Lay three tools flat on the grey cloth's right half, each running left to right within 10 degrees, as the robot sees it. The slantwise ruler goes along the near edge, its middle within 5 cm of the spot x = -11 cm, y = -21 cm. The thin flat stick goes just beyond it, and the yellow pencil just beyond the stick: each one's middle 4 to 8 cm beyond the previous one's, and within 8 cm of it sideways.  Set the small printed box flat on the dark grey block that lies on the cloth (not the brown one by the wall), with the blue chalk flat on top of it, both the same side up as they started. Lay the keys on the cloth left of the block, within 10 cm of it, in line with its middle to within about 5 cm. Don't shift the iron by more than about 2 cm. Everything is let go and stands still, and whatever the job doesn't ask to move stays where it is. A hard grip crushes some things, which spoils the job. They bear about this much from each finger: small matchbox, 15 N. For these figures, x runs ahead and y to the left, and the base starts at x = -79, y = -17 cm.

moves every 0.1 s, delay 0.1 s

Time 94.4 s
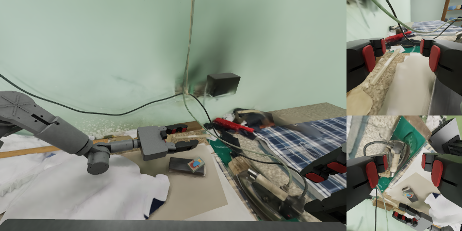C535 R604600291488599508439499421106e663518239 L522625375589522539537513408106e397541313 E500536

B519503489
B519502489
B520502488
B520502488
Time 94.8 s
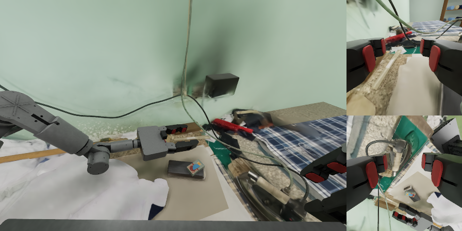C535 R607596292488599508438499422106e665515239 L526621377590522538536513408106e400537317 E500536

B520502488
B520503489
B519503489
B515502492
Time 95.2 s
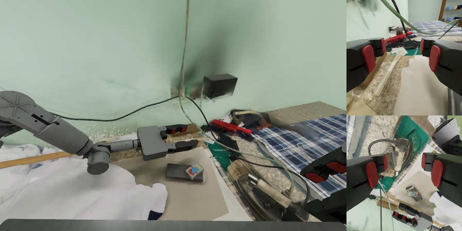C535 R611597289488599508439499421106e670515237 L530622373590522539537513408106e404538311 E500536

B510501495
B505500497
hold
hold
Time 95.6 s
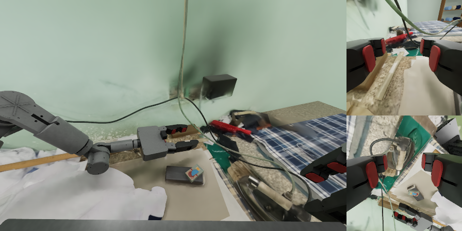C535 R606596291488599508439499421106e665514240 L524621376589522539537513408106e400536314 E500536

hold
L494516498496500503500e505498500
L481547496489499507500e516495499
L477553496487498508500e518496499
L489524498494499504500e508497499
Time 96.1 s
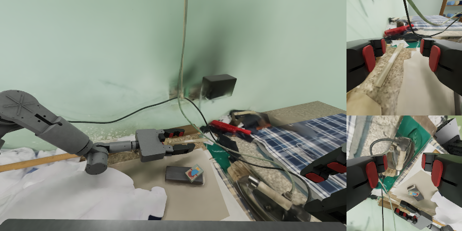C535 R606596291488599508439499421106e665514240 L518636375586534537538505408106e403536314 E500536

L497506499
hold
hold
hold
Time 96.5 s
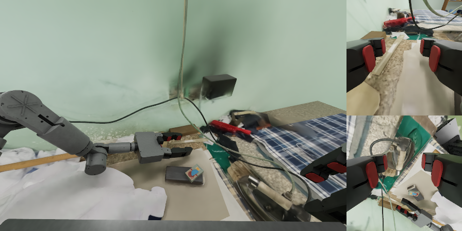C535 R606596291488599508439499421106e665514240 L517637375586534537538504408106e405536314 E500536

hold
L506501503500500500460
L511502506500501500460
L512502507500501500505
L512503506499501500511
L512502507
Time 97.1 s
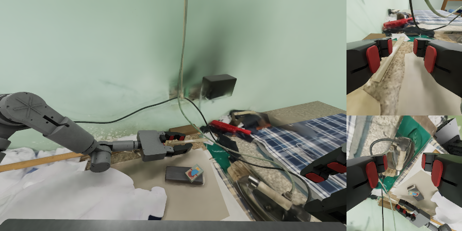C535 R606596291488599508439499421106e665514240 L522636379587534536537505407056e407537314 E500536

L512502506500501500507
L509502504500501501506
L509502505
L511502507500500500508
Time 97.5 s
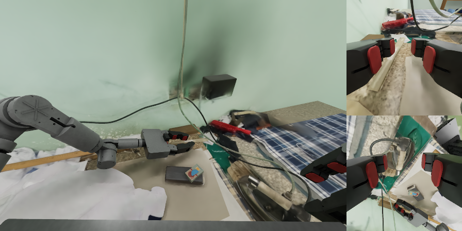C535 R606596291488599508439499421106e665514240 L527637381587535535536505407066e411540314 E500536

L512502507500501500508
L512502507
L512502506500501500508
L512503506500501500506
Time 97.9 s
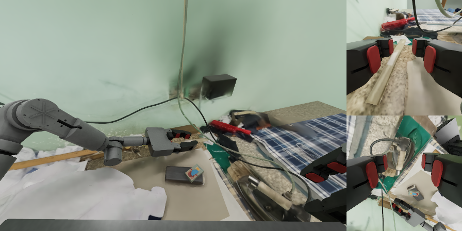C535 R606596291488599508439499421106e665514240 L532638385587535534535505406060e414542314 E500536

L509502504
L509502504499500500511
L511502506
L512502507500501500500
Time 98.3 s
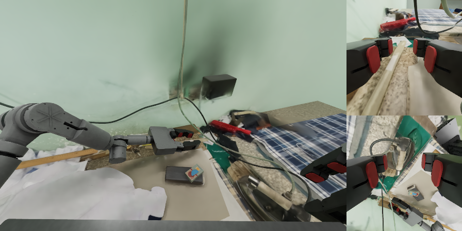C535 R606596291488599508439499421106e665514240 L536638387587535534535505406059e417545314 E500536

L512502507500501500511
L513503506
L513503506500501500500
L508502505500501500508e499511501
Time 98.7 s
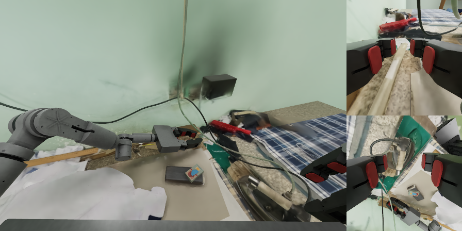C535 R606596291488599508439499421106e665514240 L541639390588534533534505406069e419549314 E500536

L509502504e498511501
L510503506
L512503506499501500514
L512502507
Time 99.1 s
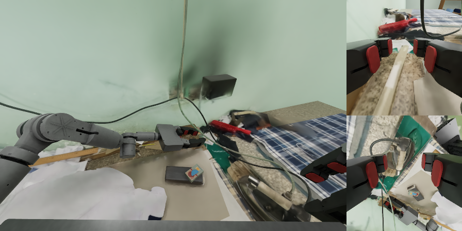C535 R606596291488599508439499421106e665514240 L546639393588534532533504406058e421555314 E500536

L513503505500502500500
L513503506500502500514
L509503504
L508504503500500500505e500513499
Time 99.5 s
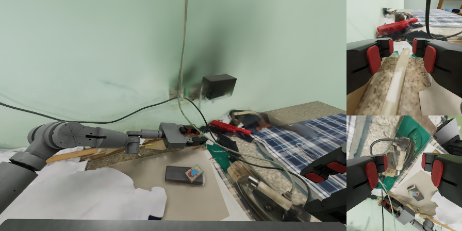C535 R606596291488599508439499421106e665514240 L550640396589535531531505405055e424560313 E500536

L509508503500500500510e501517498
L510511502
L510512502
L508509501500500500514
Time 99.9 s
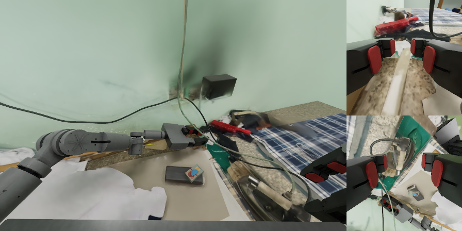C535 R606596291488599508439499421106e665514240 L554643397589535531531505405069e426567312 E500536

L504509499
L501509500500500500506
L500507500500500500509
L500505499e495508500
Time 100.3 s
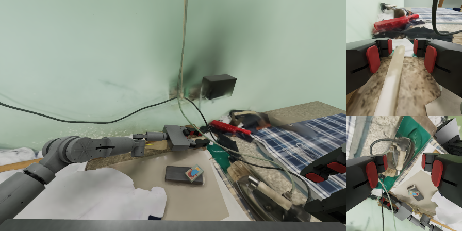C535 R606596291488599508439499421106e665514240 L555647397589535531531505405057e428572311 E500536

L500503500499500500460e495505500
L500502500499500500460
L500500501500500500478
hold
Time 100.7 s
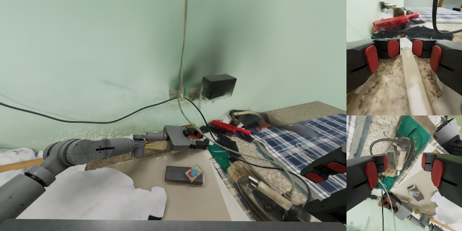C535 R606596291488599508439499421106e665514240 L555647396589535530530505405003e428574310 E500536

hold
hold
L500494500
L500489500
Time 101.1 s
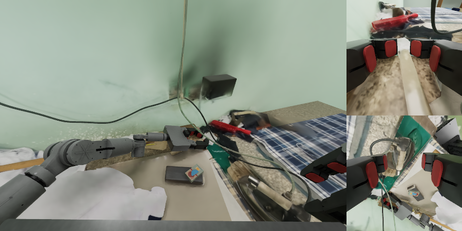C535 R606596291488599508439499421106e665514240 L555647396589535530531504405003e427573311 E500536

L499489501
L497488500
L494488498
L493486499e483482507
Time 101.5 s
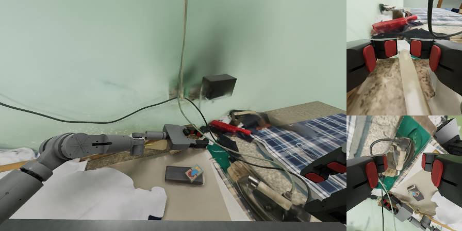C535 R606596291488599508439499421106e665514240 L554643395589535530531504405003e425567312 E500536

L493487500e483486506
L496493500
L499498500
hold
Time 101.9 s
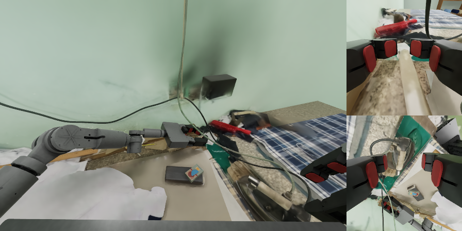C535 R606596291488599508439499421106e665514240 L552639395589535530531504405003e420563314 E500536

hold
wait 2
L495498498
L491496497
L490495498
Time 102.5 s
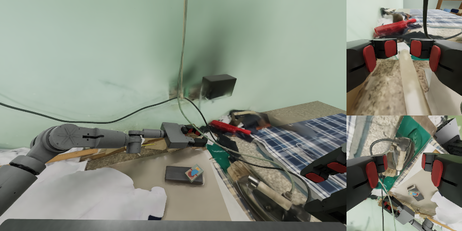C535 R606596291488599508439499421106e665514240 L550639394589535530531504405003e418561315 E500536

L491496498
L492496498
L493496499
L495497500
